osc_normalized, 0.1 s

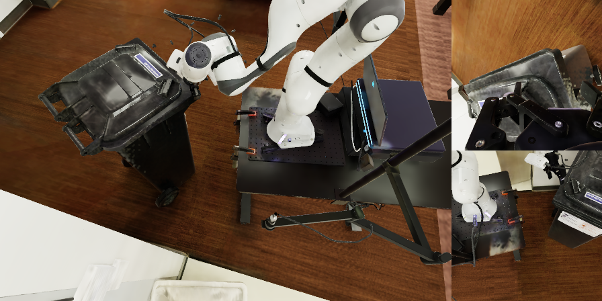R 418 -59 285, 23 -46 -86, -32 79 -51, 88. Camera 239 612 1058, 2 -44 -90, -100 -7 1

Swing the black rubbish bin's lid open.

[0.036, 0.093, -0.081, -0.060, -0.030, 0.121, -1.00]
